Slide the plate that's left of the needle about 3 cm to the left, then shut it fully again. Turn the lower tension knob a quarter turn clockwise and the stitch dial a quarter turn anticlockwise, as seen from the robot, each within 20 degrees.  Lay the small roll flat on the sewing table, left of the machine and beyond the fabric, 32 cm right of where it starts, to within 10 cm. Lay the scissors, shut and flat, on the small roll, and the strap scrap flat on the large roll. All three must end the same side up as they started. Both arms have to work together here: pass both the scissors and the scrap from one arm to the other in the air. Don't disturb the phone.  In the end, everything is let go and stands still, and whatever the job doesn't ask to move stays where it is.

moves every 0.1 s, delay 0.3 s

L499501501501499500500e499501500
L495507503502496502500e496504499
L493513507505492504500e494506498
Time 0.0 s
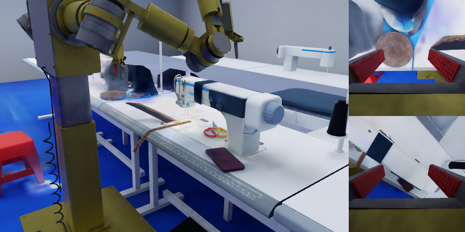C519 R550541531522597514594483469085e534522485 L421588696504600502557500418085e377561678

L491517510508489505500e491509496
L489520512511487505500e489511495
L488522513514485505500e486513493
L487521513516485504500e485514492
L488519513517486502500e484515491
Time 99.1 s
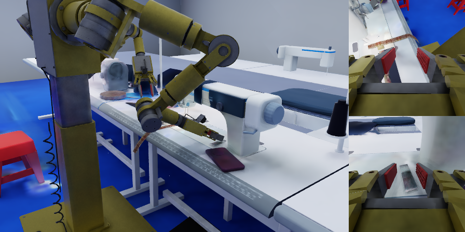C519 R545613522575548546552500415042e535523465 L470590593517577438403500474046e392561662

R498500498499498501500
R497501498499498502500
R499500497499498501500
R499501498499498501500
R499501498499498501500
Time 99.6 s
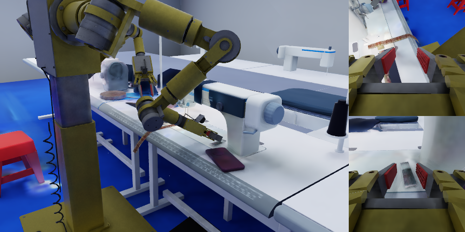C519 R543613521572551548555500417042e536521463 L470590593517577438403500474046e392561662

R498501498499498501500
R498500498500498501500
R499501499500498501500
R499501498499498501500
R499500498
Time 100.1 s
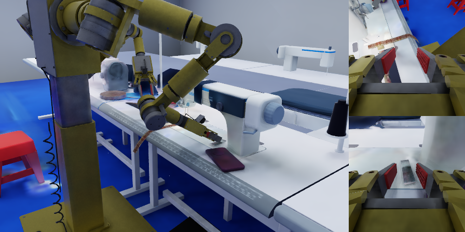C519 R542613520569553550559500419042e536517461 L470590593517577438403500474046e392561662

R499500498499498501500
R498501499
R499500498500498501500
hold
Re501496504
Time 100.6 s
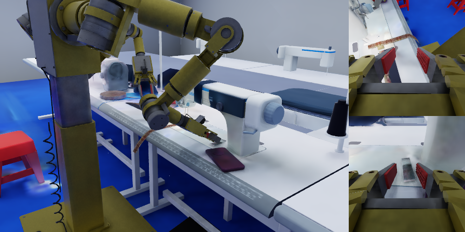C519 R541614519566555551562500421042e537515459 L470590593517577438403500474046e392561662

Re500498505
hold
hold
hold
hold
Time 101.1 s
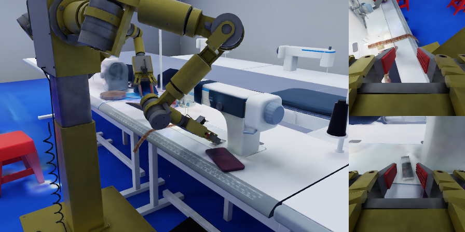C519 R541614518564556552563500422042e537513459 L470590593517577438403500474046e392561662

R501501501
R501502501
R501501501
R501501502
R501502502
R501502501
R501502501
R501502501
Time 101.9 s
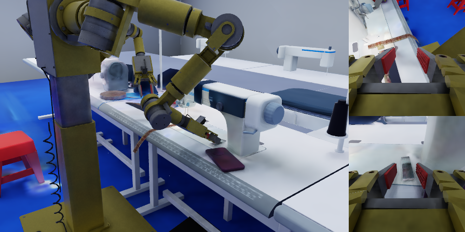C519 R541614519564556552563500422042e537513459 L470590593517577438403500474046e392561662

R501501501
R501501501
R500502501
R500503501
R500503500
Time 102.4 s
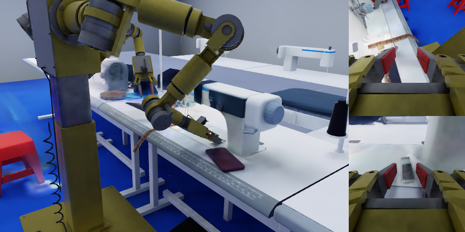C519 R542615519565556552563500422042e537513460 L470590593517577438403500474046e392561662

hold
R500501500
R500502500
R500502501
hold
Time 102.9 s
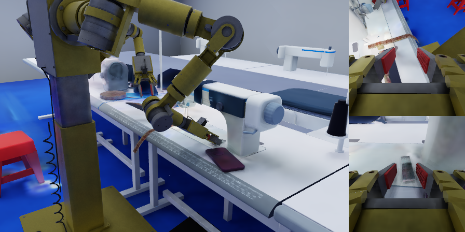C519 R542616519565556552563500422042e537514460 L470590593517577438403500474046e392561662

R500502500
R500502500
R500503500
hold
R500501500
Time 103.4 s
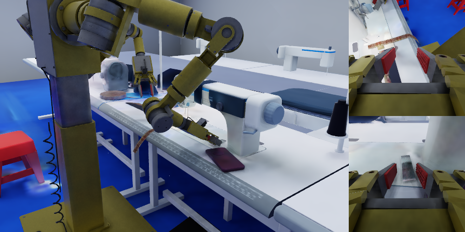C519 R542617519565556552563500422042e537515461 L470590593517577438403500474046e392561662

R500500500
hold
R500500500
R499499499
R499498499
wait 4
R500500499500500500480
R500500499500500500480
R500500500500500500487
hold
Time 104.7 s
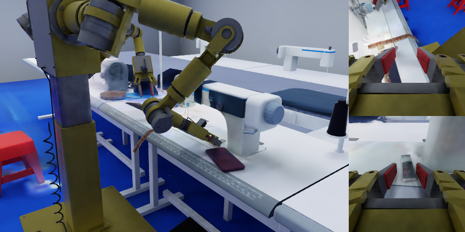C519 R542617520565555552563500422039e537515461 L470590593517577438403500474046e392561662

hold
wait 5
R500496500
R500492500
R494487495
R487483488
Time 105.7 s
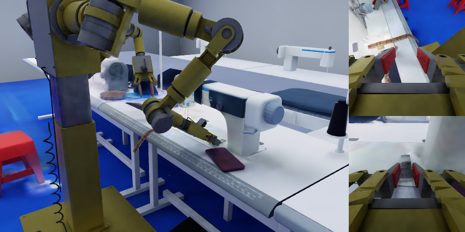C519 R542617520565555552563500422025e537515460 L470590593517577438403500474046e392561662

R485483486
R485483487
R491490492
R498498497
hold
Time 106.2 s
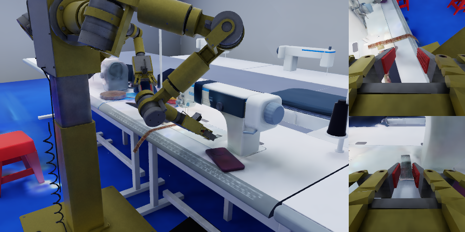C519 R536609516564556553563501423025e537513457 L470590593517577438403500474046e392561662

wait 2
R491500513503498503500e500501502
R468500545512492511500e501502506
R442496574519486518500e501504510
R427489579520482521500e501506511
R429485565517482519500e501504510
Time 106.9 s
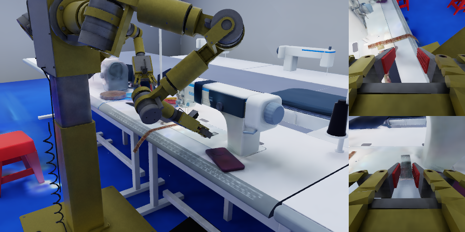C519 R531608519560556557565508424025e537513456 L470590593517577438403500474046e392561662

R453486540511488511500e500504507
R481494515504495504500e500503504
R497499503
hold
hold
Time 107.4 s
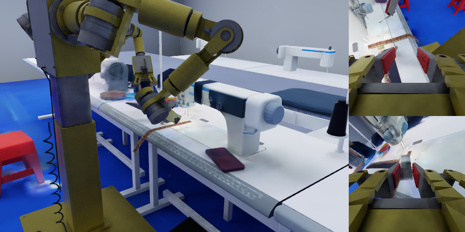C519 R501602550525549584573547451025e537514461 L470590593517577438403500474046e392561662

hold
R495499506500497498500e500499505
R484496522500489494500e501492518
R471492539499478490500e502480532
R462489547498471485500e500468542
R459488547498467479500e496462549
R460490540497467478500e491458548
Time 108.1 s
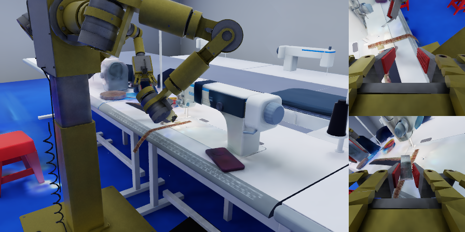C519 R495602557517548586582542461025e537512466 L470590593517577438403500474046e392561662

R468493530497471479500e487458542
R477496521498477481500e487465533
R487498512498485488500e490478520
R495498504499494496500e496490507
R500499501
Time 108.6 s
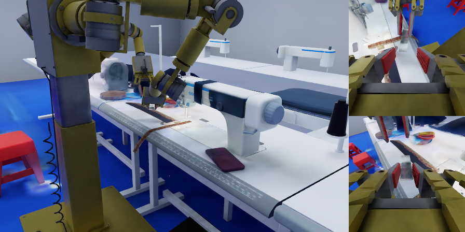C519 R476598577486554583599507512025e534493488 L470590593517577438403500474046e392561662

R500500500
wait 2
L502510493495500499500e493508496
L504528480488500497500e478523489
L503532480488499498500e475525488
L499517491494499500500e487512493
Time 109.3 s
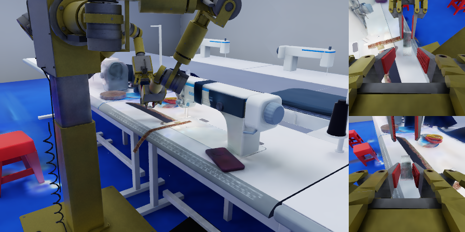C519 R474598579483556581598500521025e532488492 L471590592517576437403501475046e392562661

L499504499
hold
hold
hold
L500500500500500500477
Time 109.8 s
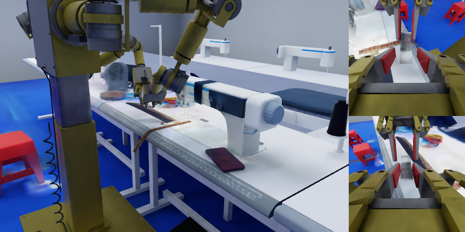C519 R474598579483556581598500521025e532488492 L471599586519567428403500474046e385569657

L500500500500500500477
L500500500500500500485
hold
hold
hold
hold
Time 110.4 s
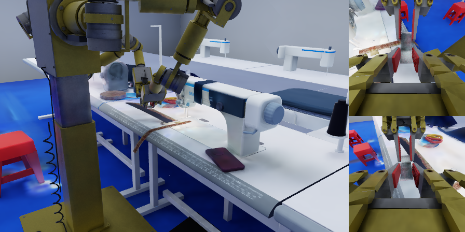C519 R474598579483556581598500521025e532488492 L471599586519567428403500474025e385569657

hold
hold
hold
R500500500500500500521
R500500500500500500521
R500500500500500500516
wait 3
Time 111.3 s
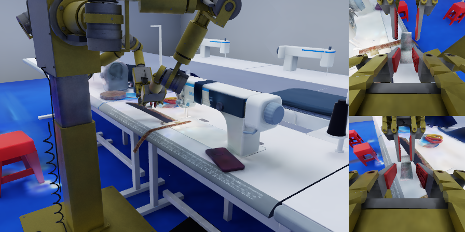C519 R474598579483556581598500521043e532487492 L471599586519567428403500474025e385569657

hold
R500491500
R500482500
R502479495
R503479489
R505478483
R506478481
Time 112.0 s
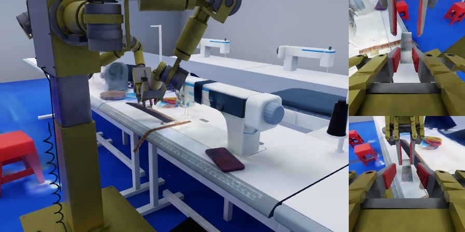C519 R474593579482556581598499522045e532483490 L471599586519567428403500474025e385569657

R505487490e497485488
R503496498e498494501
hold
hold
hold
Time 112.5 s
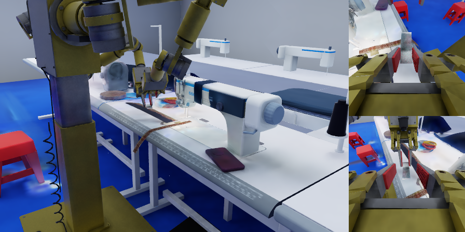C519 R476584572483556581598500521045e531474480 L471599586519567428403500474025e385569657

L501499502e499501500
L502497509499498500500e497502500
L503495519498495499500e492505500
L503493530497493499500e488507500
L502493539497492499500e487507500
L500493547497491499500e484508499
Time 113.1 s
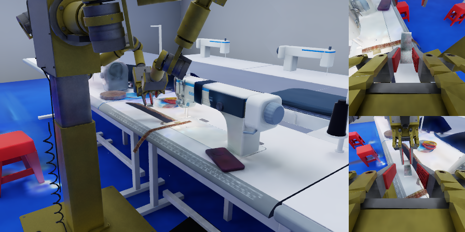C519 R476584572483556581598500521045e531473481 L472598589521566428404500472025e384569658

L496494555496489499500e481510498
L491496562496487498500e478511497
L484499566497486498500e477511496
L477502569498485499500e477510495
L470505570499484500500e477510494
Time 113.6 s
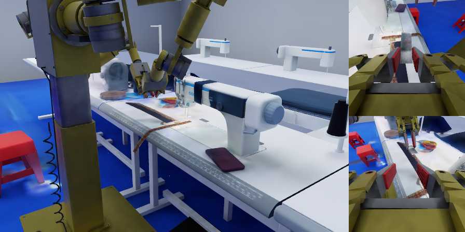C519 R476584572483556581598500521045e531473481 L472594614535561429410500456025e376573657

L463508568500484501500e476509493
L457509564500484501500e477508492
L453510558501485501500e478507491
L449511553502485502500e479507491
L447511546502485503500e480506490
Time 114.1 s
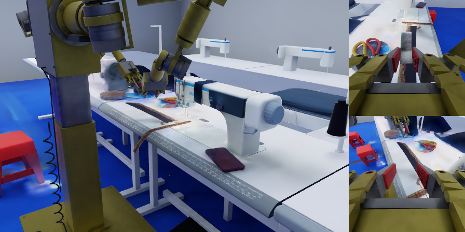C519 R476584572483556581598500521045e531473481 L457596650554559440426499433025e364579654

L447511539502487503500e482505491
L451510531502488503500e484504492
L457507524502490503500e487503492
L464506517502492503500e490502494
L474504512502494502500e493502495
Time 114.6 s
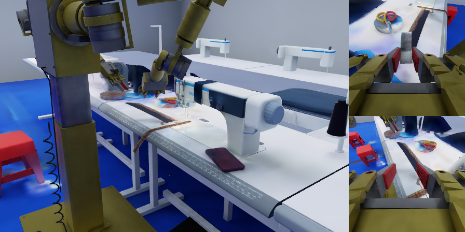C519 R476584572483556581598500521045e531473481 L430602675565563458446499416025e354582650

L485503506501497501500e496501497
L495501502e498500499
hold
hold
hold
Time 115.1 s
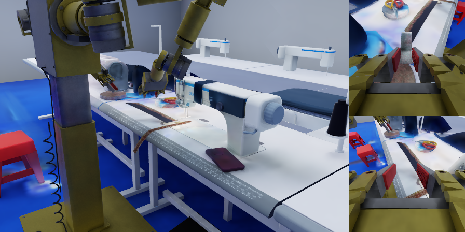C519 R476584572483556581598500521045e531473481 L416604682567566467455500410025e349583647

hold
L490505517500492500500e495501498
L469514549500479500500e485502496
L461516553500477500500e483501496
L478509526500489500500e491501498
L495502505
hold
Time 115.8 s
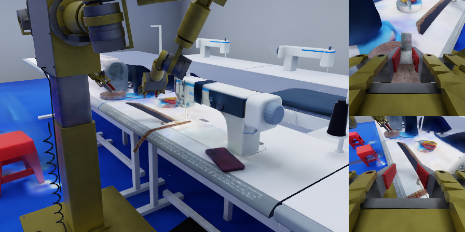C519 R476584572483556581598500521045e531473481 L408608695572566480473500404025e346583646

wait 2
L500501500
L499502501
L500502502
L500502502
Le509499501
L500502501e511499501
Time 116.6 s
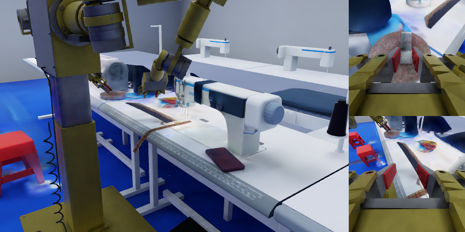C519 R476584572483556581598500521045e531473481 L404610699573566484479500402025e344583646

L501501502
L500502501
hold
L500502500
L500503500e509499500
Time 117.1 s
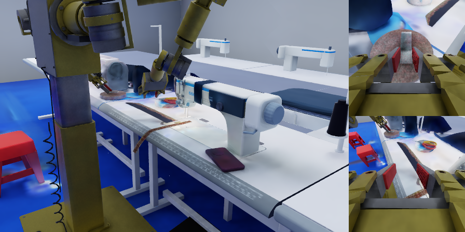C519 R476584572483556581598500521045e531473481 L403611700573567484478500402025e346583646

L500503500e511499500
L500500500
L500500500
hold
L500499500
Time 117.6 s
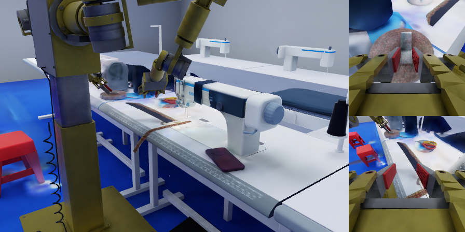C519 R476584572483556581598500521045e531473481 L404611701573567484479501402025e349583646

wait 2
L500499500500500500518
L500498500500500500518
L500498500500500500514
hold
L500492500
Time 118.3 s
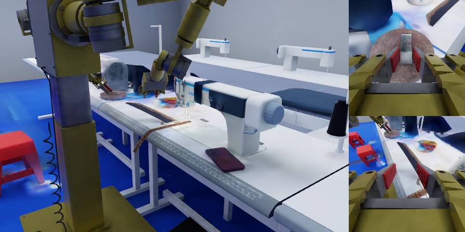C519 R476584572483556581598500521045e531473481 L404611700573567484478501402034e349583647

L500485500
L492481502e509495513
L483480504e507494517
L479480507
L476481507
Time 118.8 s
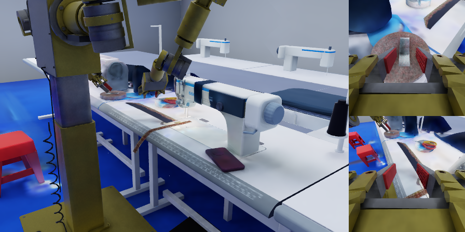C519 R476584572483556581598500521045e531473481 L403608699573567483478499402042e350582648

L487490505
L497497503
hold
hold
hold
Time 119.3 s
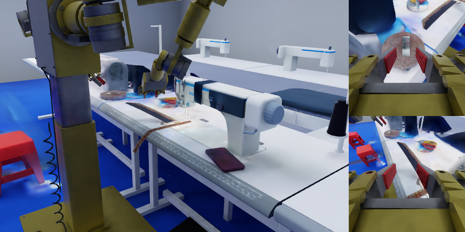C519 R476584572483556581598500521045e531473481 L393600702573567484479501402042e349580656

hold
hold
hold
hold
hold
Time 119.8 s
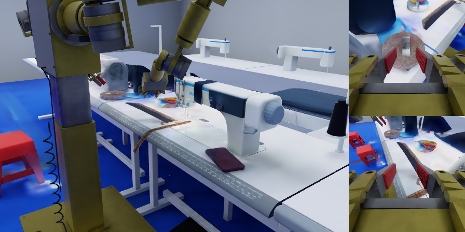C519 R476584572483556581598500521045e531473481 L393600702573567484479501402042e349580656

hold
hold
hold
hold
hold
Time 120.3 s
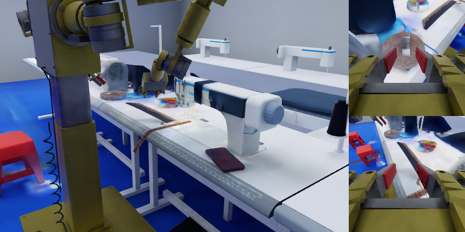C519 R476584572483556581598500521045e531473481 L393600702573567484479501402042e349580656

done
